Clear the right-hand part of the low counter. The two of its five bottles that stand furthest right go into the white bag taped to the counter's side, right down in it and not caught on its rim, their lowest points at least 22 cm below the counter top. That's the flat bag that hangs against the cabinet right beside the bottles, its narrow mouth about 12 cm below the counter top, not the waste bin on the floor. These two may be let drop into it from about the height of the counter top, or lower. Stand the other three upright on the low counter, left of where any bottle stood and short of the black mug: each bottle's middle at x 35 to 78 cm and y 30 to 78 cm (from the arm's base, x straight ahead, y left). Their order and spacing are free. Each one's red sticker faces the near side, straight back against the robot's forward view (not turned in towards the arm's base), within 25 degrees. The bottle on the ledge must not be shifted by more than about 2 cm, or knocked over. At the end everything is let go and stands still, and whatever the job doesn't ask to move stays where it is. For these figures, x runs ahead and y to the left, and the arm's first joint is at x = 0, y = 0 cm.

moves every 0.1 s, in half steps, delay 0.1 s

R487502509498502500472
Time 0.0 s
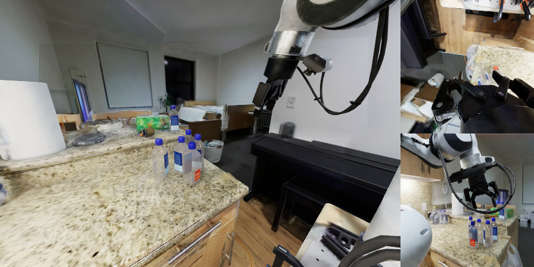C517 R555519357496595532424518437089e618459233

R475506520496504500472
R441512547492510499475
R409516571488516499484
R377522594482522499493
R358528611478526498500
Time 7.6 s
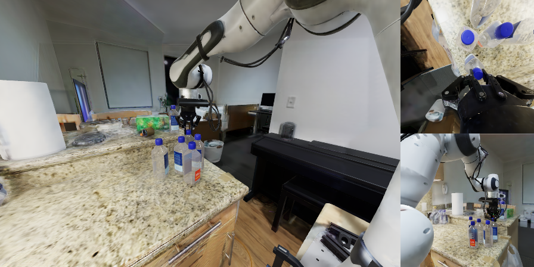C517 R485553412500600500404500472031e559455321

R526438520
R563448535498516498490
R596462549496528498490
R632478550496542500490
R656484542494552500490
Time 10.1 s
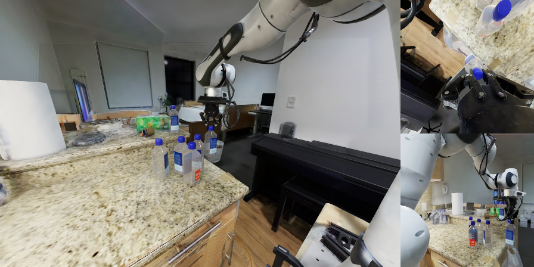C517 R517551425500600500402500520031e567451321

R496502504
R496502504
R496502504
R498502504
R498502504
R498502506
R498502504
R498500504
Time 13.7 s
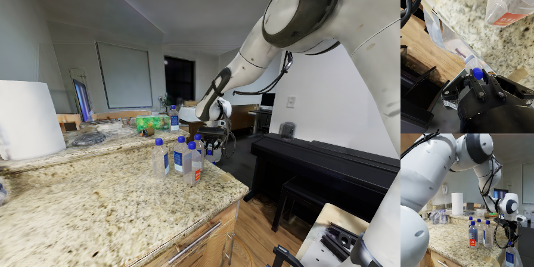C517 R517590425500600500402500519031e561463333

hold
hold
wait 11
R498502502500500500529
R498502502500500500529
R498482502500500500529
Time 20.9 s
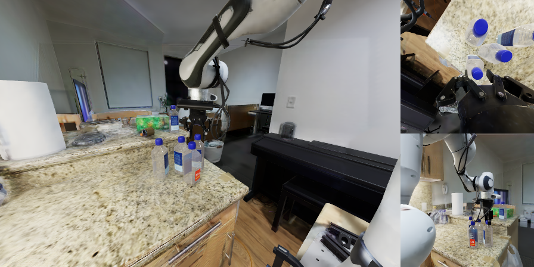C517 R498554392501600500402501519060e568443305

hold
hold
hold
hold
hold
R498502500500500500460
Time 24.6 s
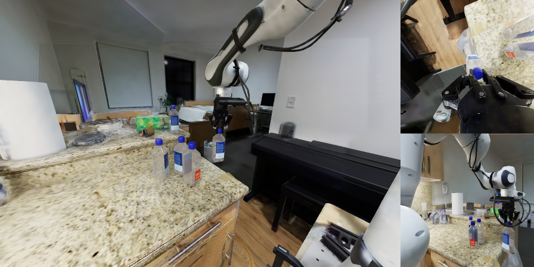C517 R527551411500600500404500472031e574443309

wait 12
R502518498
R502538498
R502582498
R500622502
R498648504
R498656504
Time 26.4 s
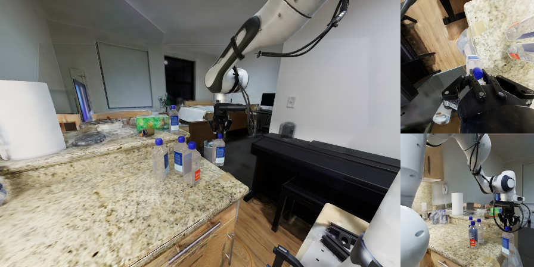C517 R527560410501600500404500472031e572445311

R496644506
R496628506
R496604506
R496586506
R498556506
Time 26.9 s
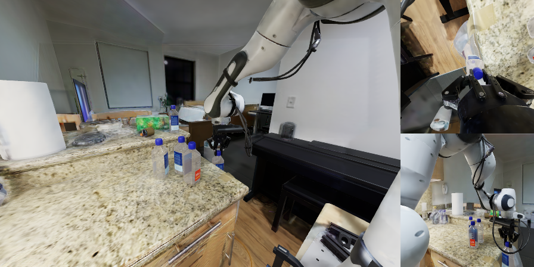C517 R527585410501600499404501473031e567451321

R498532504
R498514504
R496504504
R496504504
R496504504
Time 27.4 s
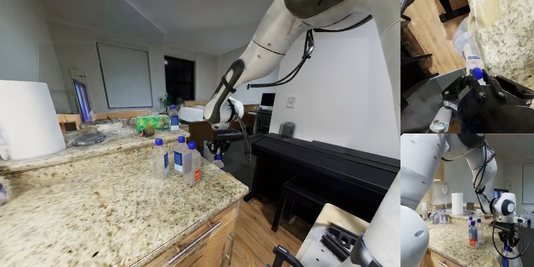C517 R527590410501600499404501473031e566454324

R498504502
R500504500
R502504500
R502504498
hold
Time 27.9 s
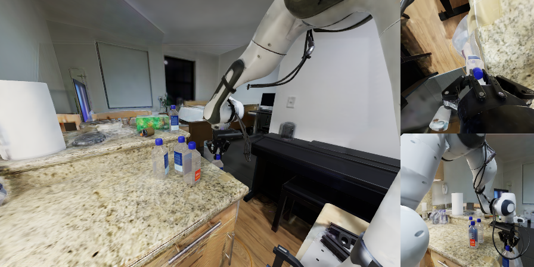C517 R527590411500600500404500472031e566454324

hold
hold
hold
hold
R500500502500500500529
R500500502500500500529
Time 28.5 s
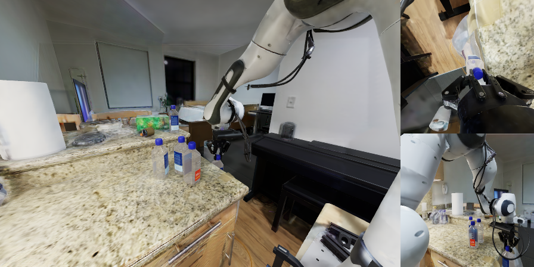C517 R527590410500600500404500472031e566454324

R500480502500500500529
R500460502500500500522
R500412500500500500514
R500366496498500500505
R497324484
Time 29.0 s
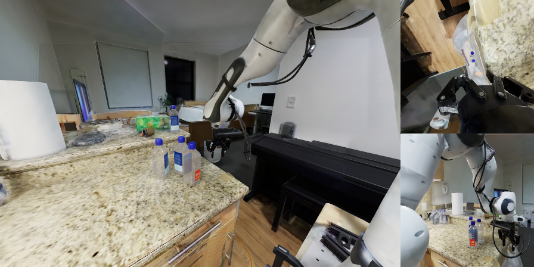C517 R526586412500600501404500472060e567452322

R496298474
R485296455
R473304436
R451334407
R435362385498504494500
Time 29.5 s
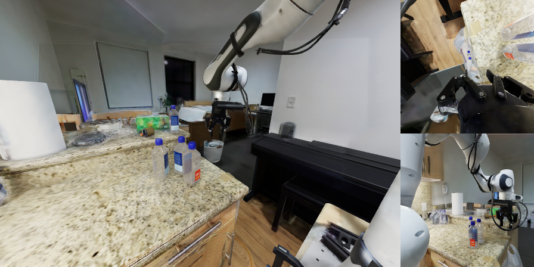C517 R523552408498600501405498470060e574443308

R419408362498506494500
R412444348500506494500
R411474338500506494500
R413492334500506494500
R429508353500506494500
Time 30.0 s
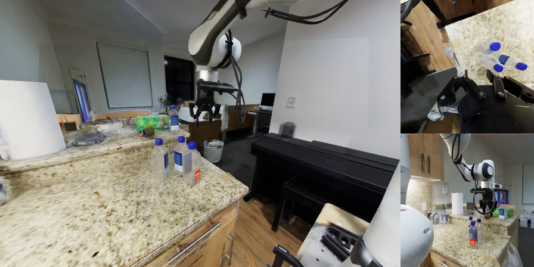C517 R503538384497600500405498470060e577439294

R442520376500506494500
R470534420500508496500
R489544455502508498500
R502534480502508498500
R507520491502506498500
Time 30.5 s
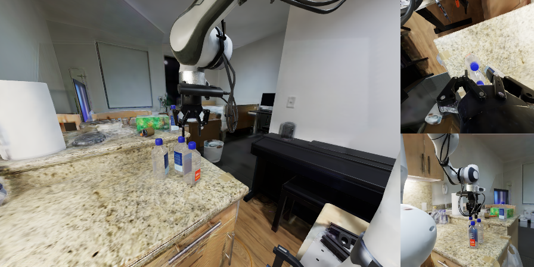C517 R493543366499600499405499470060e577438288

R504506496502506498500
R502500498502506498500
R500500498502506498500
R502500498502506498500
hold
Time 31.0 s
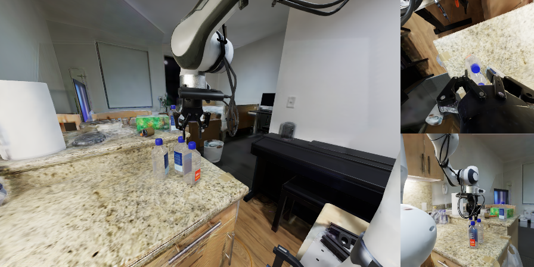C517 R493544365500600499404499471060e577438288

hold
hold
R504498502
R504498502
R504498502
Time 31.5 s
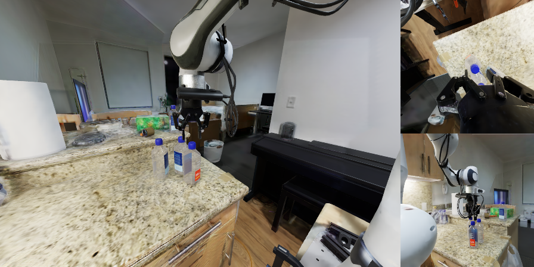C517 R493545365500600500404500473060e577438288

hold
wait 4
R500518498
R500538498
R500554500
R496564502
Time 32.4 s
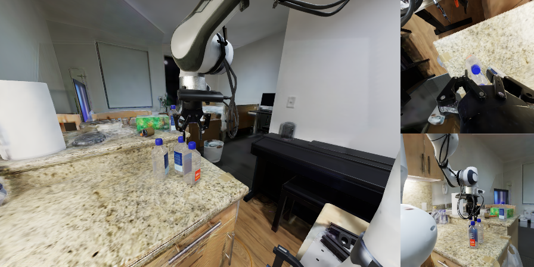C517 R494546364501600500404501473060e577438288

R494550504
R492534505
R490518507
R490508507
R490506507
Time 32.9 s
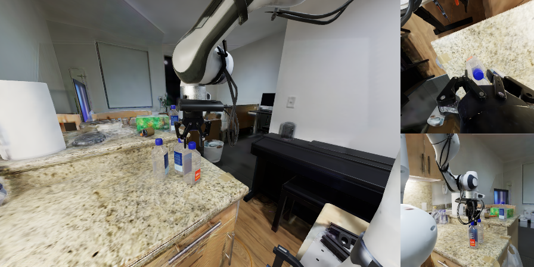C517 R494553364501600500404501472060e575439290

R492506507
R492506505
R492506505
R494504504
R494502502
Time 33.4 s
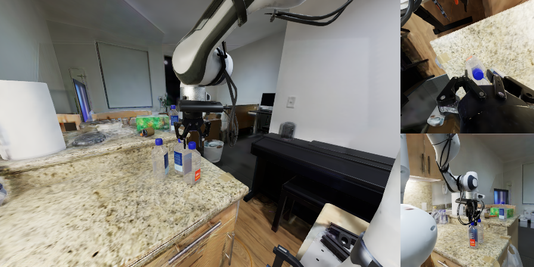C517 R494553364500600500404500472060e575439291

R496498502
R496498502
R498498500
hold
hold
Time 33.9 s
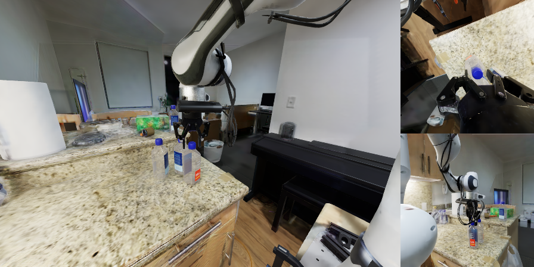C517 R493554365500600500404500473060e574439291

hold
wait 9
R504498500500500500460
R504498500500500500460
R504498500500500500460
R504498500500500500460
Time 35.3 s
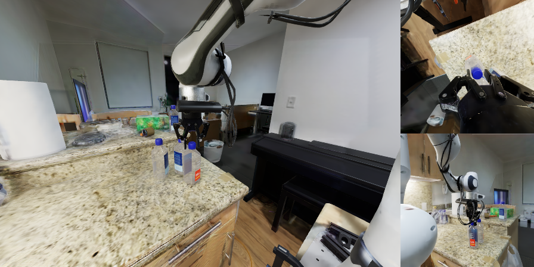C517 R493554365500600500404500472043e574439291

R504498500500500500461
R502498500500500500469
R502498500500500500469
R502498500500500500469
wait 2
R502480498
R500460496
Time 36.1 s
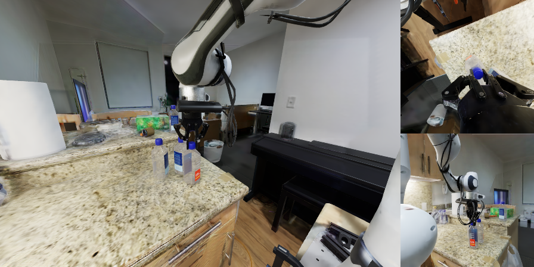C517 R493554365500600500404500473031e574439291

R485444481
R469436466
R436452427500504502490
R410470395500506502490
R387488366498514502490
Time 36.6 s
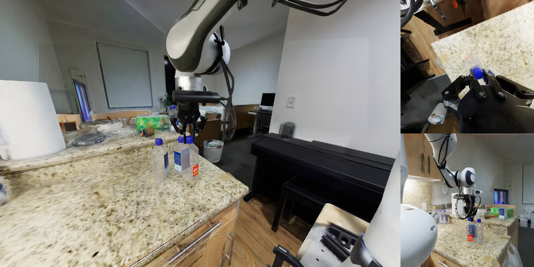C517 R489546360501600501404501473031e576438288

R374496351498520502490
R372498349498526502490
R368500352496528502490
R380508373496530502490
R392516394496530502490
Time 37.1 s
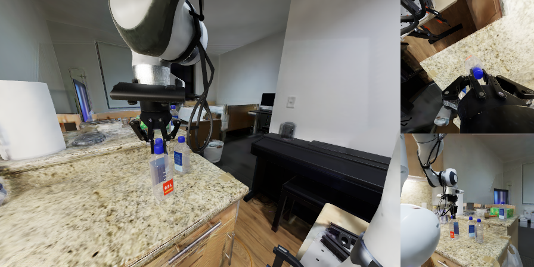C517 R469544332500600502401501485031e573439285

R421538432496522500490
R441558458496516500490
R459560483498510500490
R465556495498506502490
R470536498
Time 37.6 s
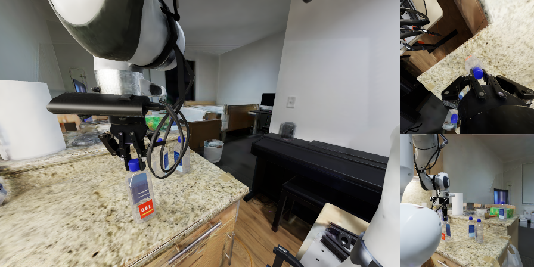C517 R459550320502600501400502497031e566440287

R474520498
R474508496
R476504496
R476504496
R478506496
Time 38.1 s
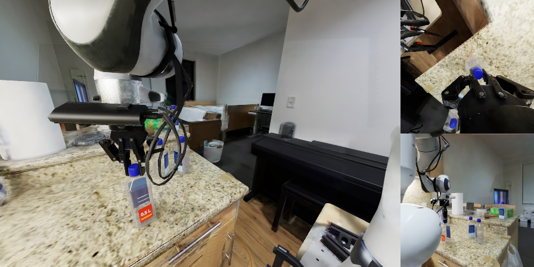C517 R459553320502600500400502498031e564441289

R482506497
R486506499
R492504501
R496502502
hold
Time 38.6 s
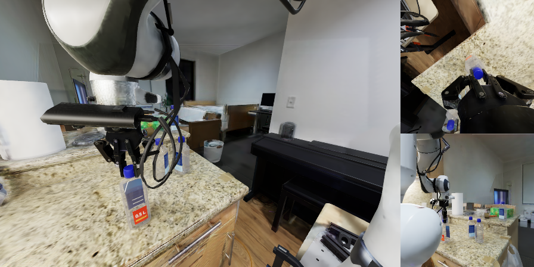C517 R456554320500600500400500498031e563442290

hold
hold
hold
R502500500500500500529
R502500500500500500529
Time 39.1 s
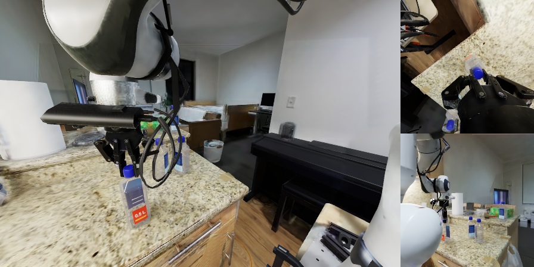C517 R456554320500600500400500498031e563442290

R502484500500500500529
R502466500500500500522
R502434506500500500513
R507404512500500500505
R513400535
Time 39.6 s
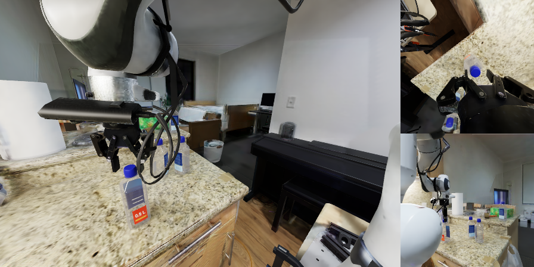C517 R454550321499600501400499499060e563442290

R518406555
R521438593
R522464625496496496500
R519484649494496496500
R513496664494494496500
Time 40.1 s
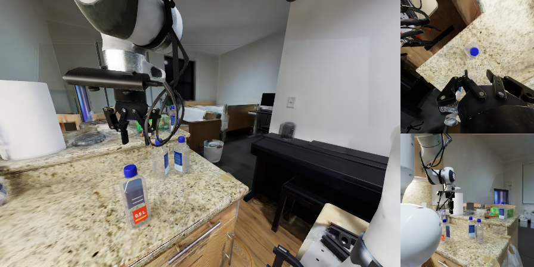C517 R456537336498600503400498501060e565441291

R507502666494494496500
R503502666494494496500
R499514639494494496500
R497522615494494496500
R495534571496494496500
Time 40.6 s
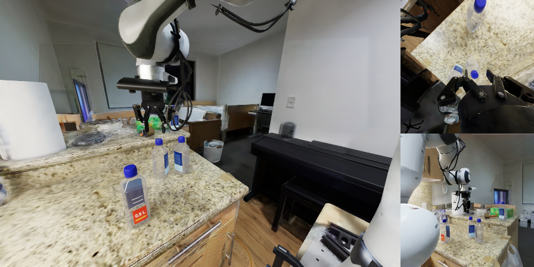C517 R458539367499600502400499501060e559446302

R495538539496494496500
R495524514496494498500
R496508504496494500500
R496494502498494500500
R496488502498494502500
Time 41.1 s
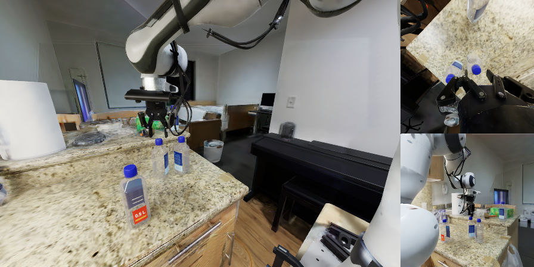C517 R458546374501600500400501501060e555450308

R498488500498494502500
R498490500498494502500
R500492498
R502494498
R502496496
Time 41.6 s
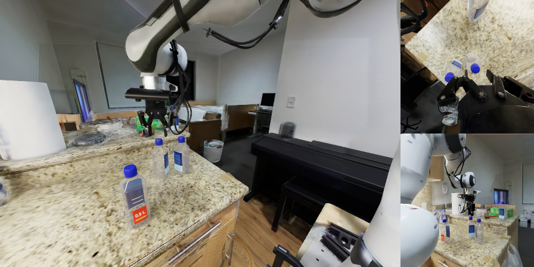C517 R457545374500600501400500499060e555450308

R504498496
R502498494
R502498494
R502498494
R502498496
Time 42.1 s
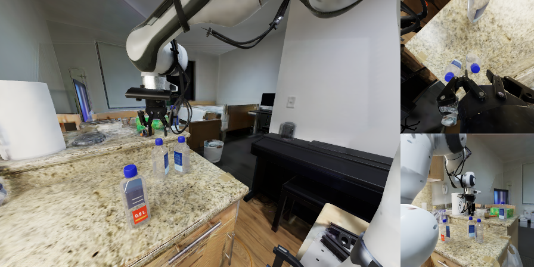C517 R457545374500600500400500498060e555450309

R502498498
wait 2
R502518500
R502538500
R502554502
R498566504
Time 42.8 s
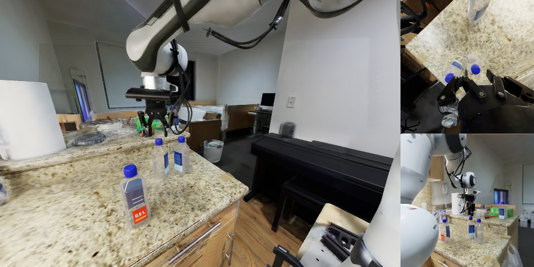C517 R458546373500600499400500498060e555450309

R494556506
R495540508
R495524508
R495514508
R497510508
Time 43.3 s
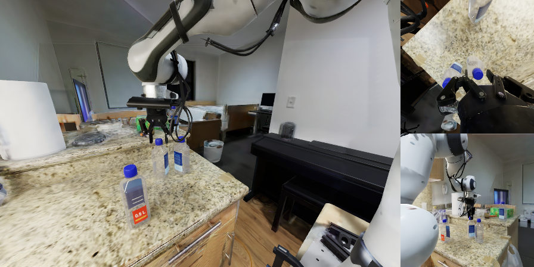C517 R458552373501600498400501498060e554451310

R498510506
R500508506
R502506504
hold
hold
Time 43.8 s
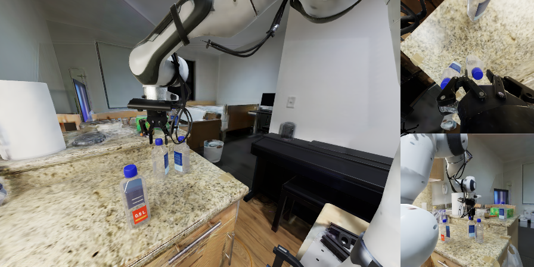C517 R457554374499600499400499499060e554451310

hold
hold
hold
hold
hold
hold
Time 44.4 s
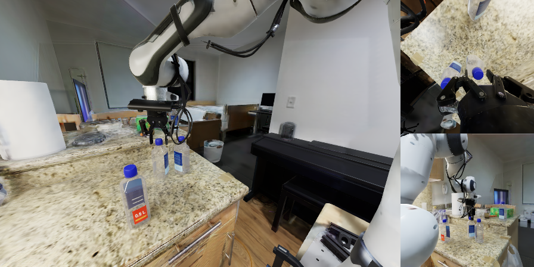C517 R458554374500600500400500498060e554451310

hold
R500498500500500498460
R500498500500500500460
R498498500500500500460
R498498500500500500460
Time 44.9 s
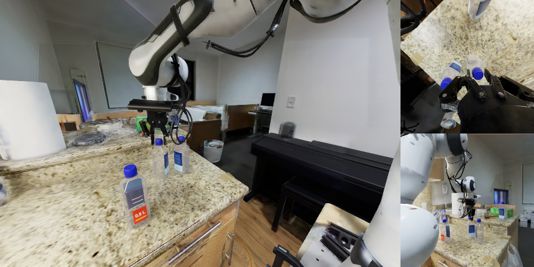C517 R458554374500600500400500498043e554451310

R498498500500500500461
R500498500500500500469
R500498500500500500469
R500482500500500500469
R498464498
R493450487500488498490
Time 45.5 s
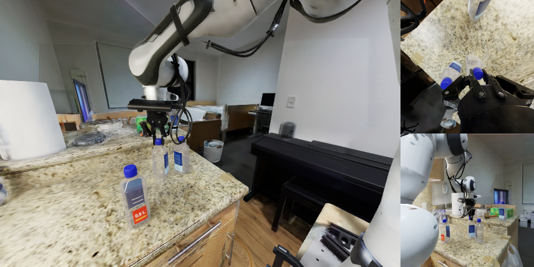C517 R457553374499600500400499498031e554451310

R490440473500476498490
R484450453498440498490
R479466439498408498490
R477482434498382496490
R477492432500368496490
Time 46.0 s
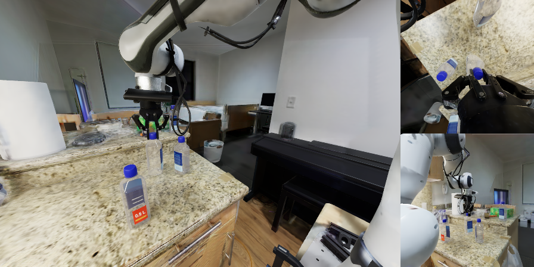C517 R453546368499600501405499469031e554450308

R477496434500360496490
R477498436498356496490
R479500435498356496490
R477500438498356496490
R475502440498354498490
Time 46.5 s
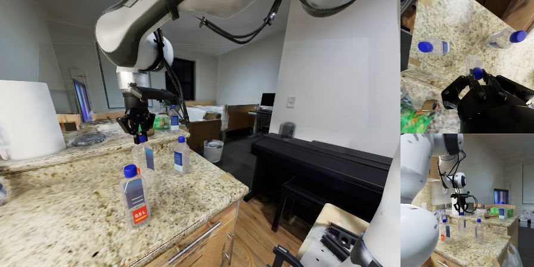C517 R447544355499600501463501407031e553450306

R475504440498354498490
R476514444498366498490
R476524448498378496490
R483542463496414496490
R488554477496442498490
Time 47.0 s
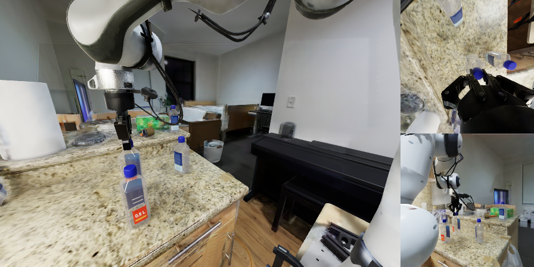C517 R441546344500600502544502410031e552450305

R493552490496468500490
R494546498496482502490
R496528500498490502490
R496514500498494504490
R496506500498494504490
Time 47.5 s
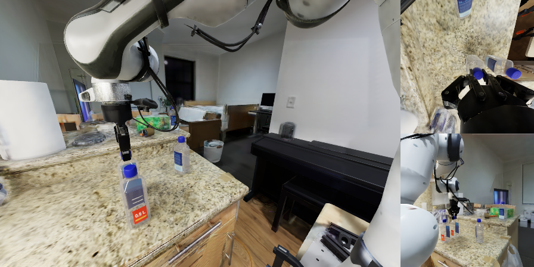C517 R441553342502600500558499419031e549452307

R496502500498494504490
R498502500498494504490
hold
hold
hold
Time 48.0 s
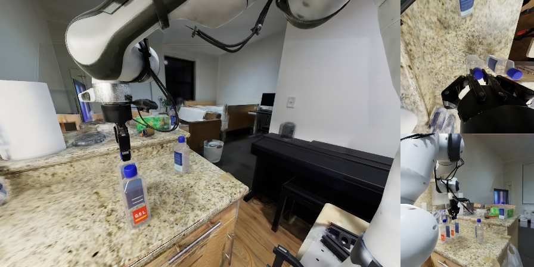C517 R440553342500600500560500420031e550452308

hold
hold
hold
hold
hold
R500500500500502500529
